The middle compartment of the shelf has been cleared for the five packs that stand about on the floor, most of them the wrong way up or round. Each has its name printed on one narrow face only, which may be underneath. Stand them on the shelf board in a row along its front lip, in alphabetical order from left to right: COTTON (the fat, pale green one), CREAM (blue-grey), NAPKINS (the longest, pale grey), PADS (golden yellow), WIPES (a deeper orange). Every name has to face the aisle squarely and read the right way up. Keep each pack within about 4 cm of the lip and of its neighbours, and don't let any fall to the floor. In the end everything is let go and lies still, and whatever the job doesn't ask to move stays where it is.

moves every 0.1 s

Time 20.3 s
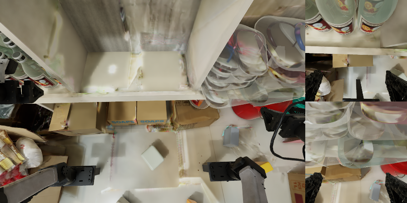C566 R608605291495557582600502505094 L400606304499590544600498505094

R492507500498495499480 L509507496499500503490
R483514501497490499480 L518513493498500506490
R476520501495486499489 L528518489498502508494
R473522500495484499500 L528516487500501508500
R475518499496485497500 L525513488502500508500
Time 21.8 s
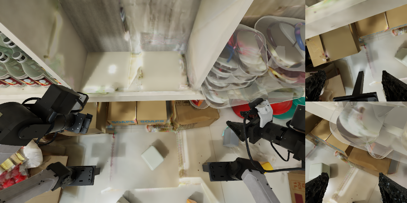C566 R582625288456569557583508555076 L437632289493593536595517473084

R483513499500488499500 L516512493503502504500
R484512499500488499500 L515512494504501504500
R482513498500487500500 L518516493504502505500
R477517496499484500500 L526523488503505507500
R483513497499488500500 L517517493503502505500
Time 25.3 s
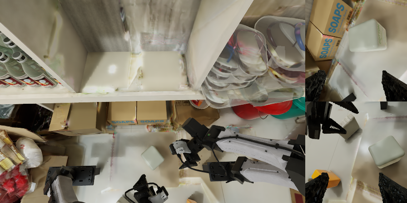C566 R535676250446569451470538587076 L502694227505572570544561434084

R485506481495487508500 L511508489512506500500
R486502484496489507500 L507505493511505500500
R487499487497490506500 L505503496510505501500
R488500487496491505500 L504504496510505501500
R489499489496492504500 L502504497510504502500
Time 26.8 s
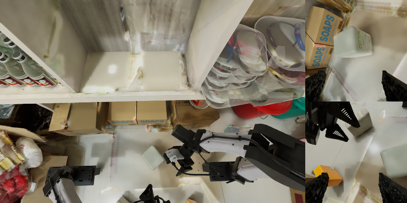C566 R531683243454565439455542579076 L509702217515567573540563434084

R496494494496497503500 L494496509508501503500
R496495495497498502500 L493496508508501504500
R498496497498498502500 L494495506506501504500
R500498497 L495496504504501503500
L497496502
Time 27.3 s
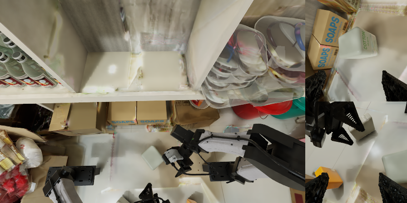C566 R529682242454562437451542577076 L508702219514563576538568437084

R502500499 L498498501
R502501499
R502501500
R502501500
hold
hold
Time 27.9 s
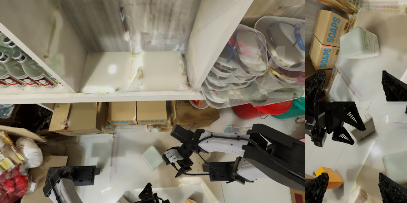C566 R529682241454562436451542576076 L507701219514562577537569438084

R501512508503498496506 L494502507502497502500
R501523517506495494506 L488504515505495505500
R499533526508493493500 L483507522507493507500
R501537531510492493500 L481511526509492509500
R503534530509493494500 L483510526508492508500
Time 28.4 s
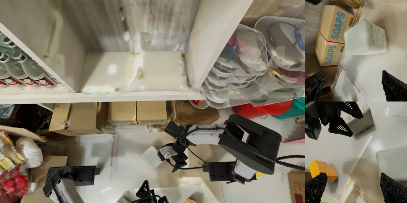C566 R526691247462566436447541574080 L502704223506558581535575444084

R505534529509493493500 L484509528508491507500
R505535529508493493500 L484507529509491507500
R506534527507493492500 L485507527508492507500
R507536527506493492500 L484508528509492508500
R509535524505493492500 L484507528508492508500
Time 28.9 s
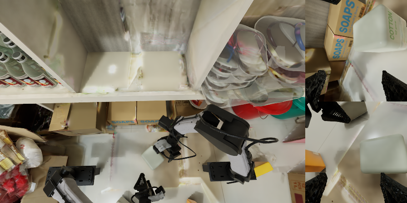C566 R523702257469572438443538573080 L497707231495551586534582453084

R510533521504493492500 L486506526508493508500
R512525515504495492500 L489504521506494506500
R512520512503496493500 L491503518505495505500
R511517510502497494500 L493503515504496505500
R509518511501498494500 L493503514503496505500
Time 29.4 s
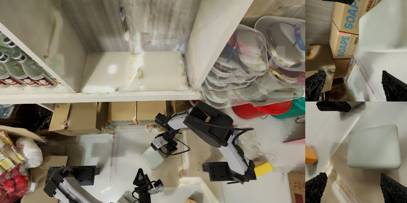C566 R521711264475575439438537570080 L494710238488545589531587461084

R511516509501499494500 L493504514503496504500
R511514507501500494500 L493503513503496504500
R512512506501500494500 L494503512503496504500
R511512507501500494500 L494503511502497504500
R511513507501500494500 L493502512502497504500
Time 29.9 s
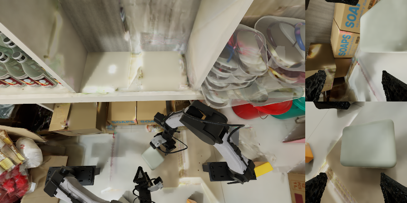C566 R520715266476575439438536569080 L493712240485543589531588463084

R511512507500500494500 L493502511502497504500
R512510505500500493500 L493502510502497504500
R513507503500500493500 L493502509502497504500
R514505501500501494500 L494501507502497504500
R514505501500501494500 L495500507501498503500
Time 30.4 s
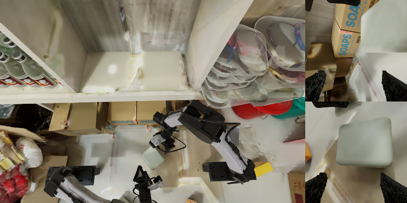C566 R519716267476576439437536569080 L493712241484542589530588464084

R514505501500501494500 L495499507501498503500
R514505501500501494500 L494499507501498503500
R513505500500501495500 L494499506501498503500
R511504498499500496500 L495500504501499503500
R509503496499500497500 L496500502
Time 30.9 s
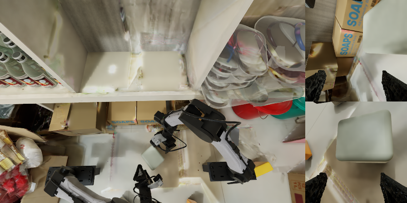C566 R521717269478577440439537570080 L492712242482541589530589465084

R507502495 L497501501
R504501497 L498501500
hold
hold
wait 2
R498511502 L500515500
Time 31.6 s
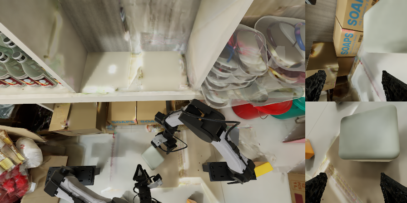C566 R523718267480577439440539569080 L492712243481540590528590466084

R496522503501500502500 L501530501499500499500
R494521505502500502500 L502529500
R488523509504500505500 L506534499499500497500
R481525514506501507500 L512538498498500494500
R480524515506501507500 L514536498497500493500
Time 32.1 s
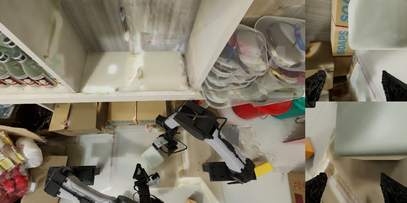C566 R526726265483576437441544568080 L489723243479538590524591467084

R481527511505501506500 L511537501498500495500
R481528509504501506500 L513537501498501495500
R480528508504501505500 L516539500497501494500
R481526505504500505500 L514536501498501495500
R482515506504501505500 L513524500498501495500
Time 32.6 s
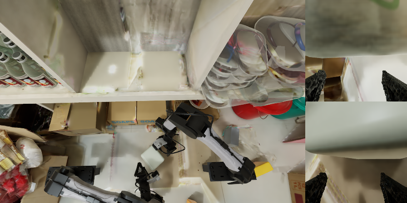C566 R526738265483576437442544568080 L490738245479538590525591468084

R482507507504501505500 L513513498498501495500
R481501508504501505500 L512503498498501496500
R481500507504500505500 L513501497498501496500
R482500507503500505500 L512501497498501496500
R482500507503500505500 L512501497498501496500
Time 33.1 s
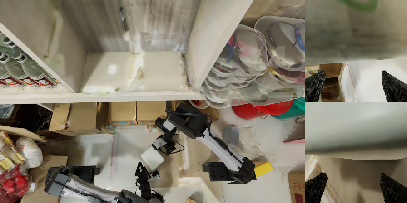C566 R524739266482576438441542569080 L491740245479538590526591467084

R484500504503501504500 L511501499498502497500
R488500500501501503500 L511501500498501497500
R492500497 L511501502498501497500
R493499496 L511500502
R493499496 L512500502499501497500
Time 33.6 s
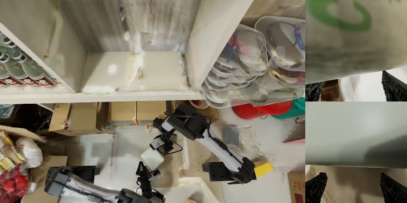C566 R521740266480577440440539570080 L492740246480539590526591466084

R492499496 L513499501499501497500
R491498495 L513499501499501497500
R490498494 L511500503
R489497494498501503500 L511500504500501497500
R488495494498501504500 L512499504501502496500
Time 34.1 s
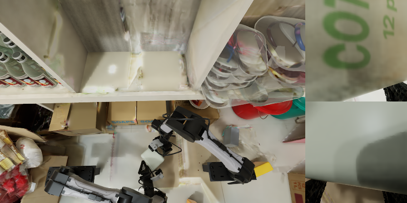C566 R519740265481578440440539570080 L495740247481540590527590466084

R486494495497501506500 L513499503502503495500
R485492495496501507500 L514498503502503495500
R483491494496500508500 L517497503502504494500
R483491494495500508500 L517496504503504493500
R480489493495500509500 L519495504503505492500
R478488492495500510500 L522494505503505491500
R476487491494500511500 L524493505504506491500
R477487492494500511500 L524493505504506491500
R477487492494500511500 L524493505504505491500
R477487492494500511500 L524493505504505491500
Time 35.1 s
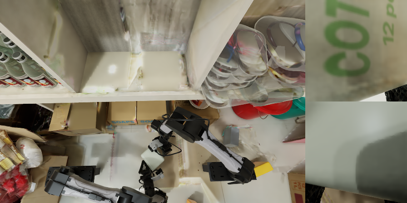C566 R519740264480578440441539570080 L496740248481540590528590466084

R477487492494500511500 L524493505504505491500
R477487492494500511500 L524493505504505490500
R477487492494500511500 L523493504504505490500
R477487492494500511500 L523493504504505490500
R477487492494500511500 L523493505504506490500
R477487492494500511500 L523493504504506490500
R477481491494500511500 L523487505504506491500
R478476491493500511500 L524482505504506491500
R477467490493500511500 L524474505504506491500
R477459490493500511500 L525465504504506490500
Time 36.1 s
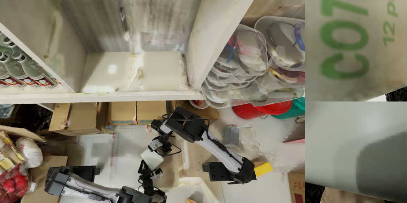C566 R518739264479577440441539571080 L495739249482538591526591467084

R477447489492501512500 L527454502503506490500
R477439488492502512500 L529447500503507489500
R475432487491504513500 L528441499503509488500
R474428486491506514500 L527438497503510488500
R472422485490508516500 L525433496503513488500
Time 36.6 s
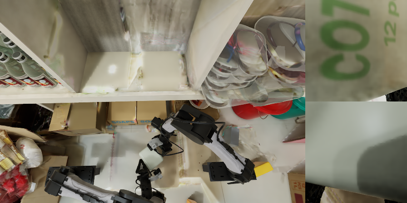C566 R516727264474577441442537573080 L493726250482537591522592467084

R471418484489510518500 L523430494503515488500
R470435487490507518500 L524447495503513488500
R469434488491507519500 L523447494503513489500
R469430490492508520500 L521443495503515489500
R469436491493506520500 L522449495503514489500
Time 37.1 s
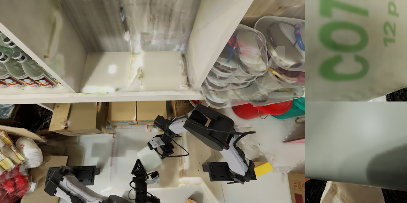C566 R515708261462571441450538578080 L490707249490536593516592465084

R468429493494507522500 L521443495503514489500
R469427494494508522500 L519441496503515489500
R470435495495506522500 L520450496503514488500
R470429497495506523500 L519444497503514488500
R470427498496507523500 L518442498503515489500
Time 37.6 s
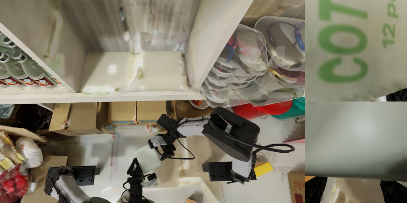C566 R513693259451566443458539582080 L487691250497536593510593464084

R470417501496509525500 L514432501504517489500
R472429502498506523500 L518445499503514488500
R474430503498506523500 L518446500503514488500
R475430507499507523500 L517445503503514488500
R474419511500508525500 L513435508503515488500
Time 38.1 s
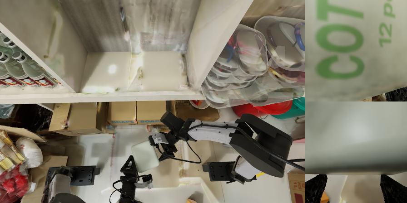C566 R510676259438558448465539585080 L483673253506537593503593463084

R476430510501505523500 L516447504502512487500
R478433513502506522500 L516451507502511487500
R480434516502507521500 L515452510503510487500
R478426520503508523500 L512445513502510486500
R478421521503508523500 L510441515501509486500
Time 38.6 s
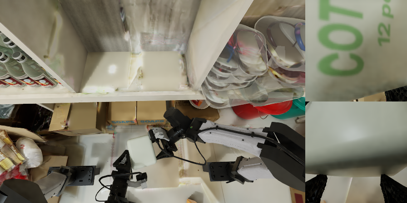C566 R506661262428551453472540587080 L480657257514540590498591460084

R478422522503508523500 L509443515500508486500
R477423523504508521500 L508445515500508487500
R475421525504508520500 L504445516500508488500
R477431521506506519500 L508459510501506487500
R477429522506507519500 L506459510499505487500
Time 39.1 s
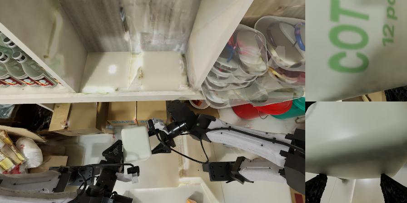C566 R502648266420543459477542588080 L475641264520543588493590458084

R476425522508506519500 L504454511498503483500
R477430521509505519500 L505460508497502482500
R475421521511505521500 L502452509496501478500
R482436517511504518500 L509464503496501480500
R485444514512503517500 L513472500496501481500
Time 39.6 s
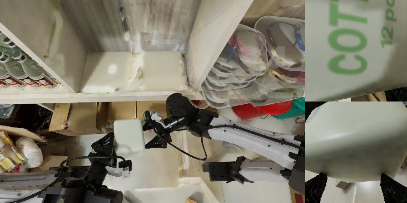C566 R497637271415538463481544588080 L470631269522542588495591458084

R489452511512502516500 L517479497496501482500
R491456510512502515500 L519483496496501482500
R491456510512502515500 L519483496496501482500
R491456510512502515500 L519483495496501482500
R491458510512502515500 L518484495496501482500
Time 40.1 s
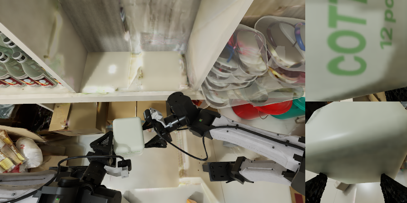C566 R497633271414536464481543588080 L470628269523541588496591458084

R490464509511501514500 L517488495496501483500
R490469509511501513500 L517492496496501485500
R490471509511500512500 L517493496496501486500
R490471509511500512500 L517493495496501486500
R490471508510500512500 L518493495496501486500
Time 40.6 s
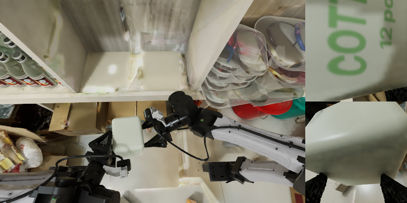C566 R496632272413535465481542589080 L470627270523541588498591458084

R491472508510500512500 L518494495496501486500
R491472508510500512500 L518494495496501486500
R482457514508504512500 L509480500495504491500
R473442520505507513500 L500467505494507495500
R465430524504509514500 L494455509493509495500
R462430523503508513500 L494453509492510495500
R462442522502507510500 L498459510492512496500
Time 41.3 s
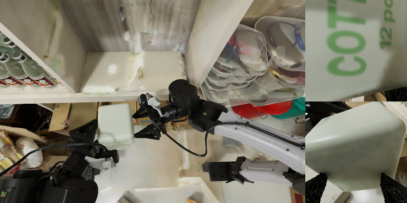C566 R489612278408527472484538591080 L462610276524540588503591458084

R462454522500506508500 L502465511492514498500
R465466521499505506500 L506472511493516498500
R469473520499504505500 L512475512495517497500
R474478519500503504500 L518478511496518495500
R477480519501503504500 L522479512498518494500
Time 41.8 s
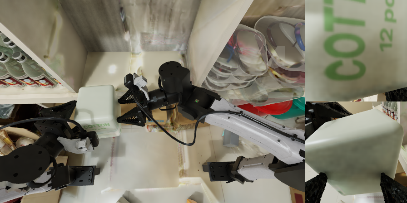C566 R478599287405521477487540591080 L451597285523544587502589454084

R481482520501503504500 L526480513499519492500
R483484522501502505500 L528481514500519492500
R485486523502502505500 L530481516501519491500
R486487524502502505500 L531481517502519491500
R488490527502502505500 L533482521503519491500
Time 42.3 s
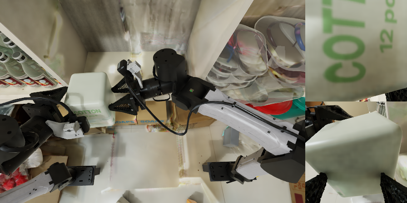C566 R474593294404518481489539591080 L446593293524545586502589454084

R489493529501502504500 L534483524503520491500
R490496532501501504500 L535484527504520492500
R491498533500501504500 L535484529505520492500
R492500535500501504500 L535484532506520492500
R492501537500502504500 L535484535506521491500
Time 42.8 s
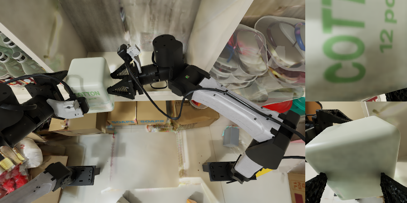C566 R472591307402515484491540591080 L445591306525545586503588453084

R493503540501502504500 L535485538507521491500
R493504541501501504500 L535485539508520491500
R494506540501501504500 L536487538508520492500
R494508536501500503500 L535487534508519492500
R494507524 L536488522507519493500
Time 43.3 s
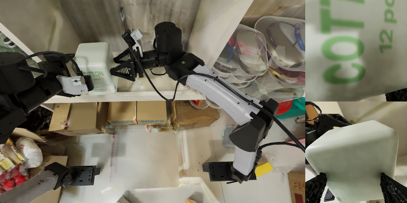C566 R472593324401513489495540592080 L445594323527546585503588452084

R493506518501499502500 L534487516508519493500
R493506515502499502500 L534487514508518493500
R493507516 L534488514507518493500
R493511515 L534491513506518494500
R493512512 L533492510505518494500
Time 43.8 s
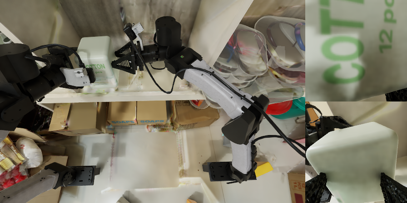C566 R472593331401512490495539592080 L445595330528544585504588453084

R493511510 L533492508506517494500
R493510508 L533491506506517495500
R493510508501499502500 L533491505506517495500
R492511508 L532493505505516495500
R492511508 L531493505504516495500
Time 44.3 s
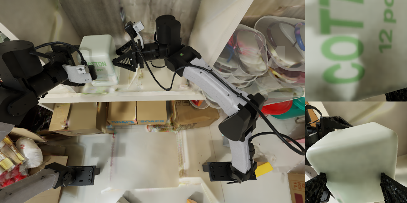C566 R472594334401512490495540592080 L445596333529544585504588453084

R491509507502499502500 L531492503505516495500
R491508504503499502500 L531490501505516495500
R492506502503498502500 L531489498506516495500
R492506501503498502500 L531489498506516495500
R492506501503498502500 L531489498506516495500
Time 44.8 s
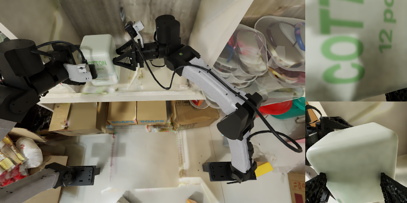C566 R472594335401511490495540592080 L445596334529545585504588452084

R492507501502499502500 L531489498505516495500
R492507501502499502500 L531489498505516495500
R492507501502499502500 L531490498505516494500
R492507501502499502500 L531490497505516494500
R492507501 L530490497505515494500
R492507501 L530490497505515494500
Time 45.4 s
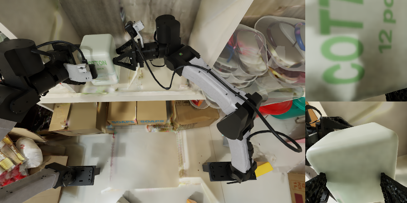C566 R472594335401511490495539592080 L445596335529544585503588453084

R492507501 L530490497504515494500
R493517504504498503500 L531499502507515494500
R493527507506498504500 L533506507509516493500
R493541508505498504500 L533521507508515493500
R492553505503498502500 L531531504505515494500
R491553502 L530531501504515494500
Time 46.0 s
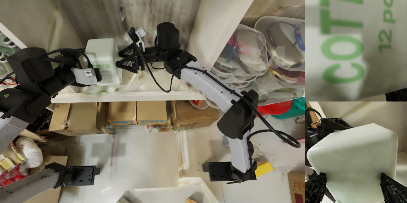C566 R472603338401509490495537593080 L446605337529542586503589455084

R491548500502499501500 L530527498505515494500
R492544498 L530523496505515494500
R493541497501499500500 L529521495504515494500
R493532496 L529513494503515494500
R494531496498499498500 L522513492500513496500
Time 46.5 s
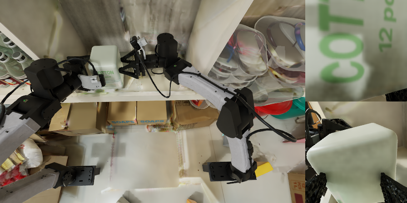C566 R473611339401507491494535594080 L446613339530540587503591458084

R496530496496499496500 L516514490497511497500
R497530496495499496500 L512516489496509498500
R498530496494499495500 L510517489495508498500
R499530496494500495500 L507516489495507498500
R500528497494500495500 L505515489495507499500
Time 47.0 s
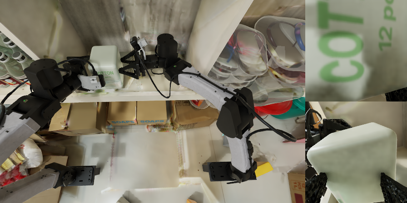C566 R473611339401507491494534594080 L445614338530540586503590457084

R502528497494500495500 L503515489496506499500
R503525498494500495500 L501513489496505499500
R504523498494501495500 L500511490497504499500
R504521498495501496500 L500509491498503499500
R504520498495501496500 L500506492499503498500
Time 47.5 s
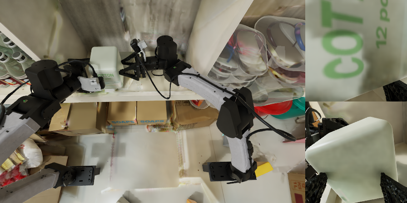C566 R473614338401509491494536593080 L445616337531543585501589454084

R503516499496501496500 L500505492499503498500
R503513499496501497500 L500503492499503498500
R503513499497501497500 L501502493500503498500
R503513499497501497500 L500502493
R503511499497501497500 L500501494
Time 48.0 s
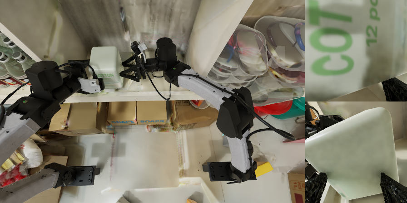C566 R473617338401510490495539592080 L445617336532544584501588453084

R502505500 L501500495
R502501500 L501498498
R502499500
R502498500 L500498501
R501496500 L500498502
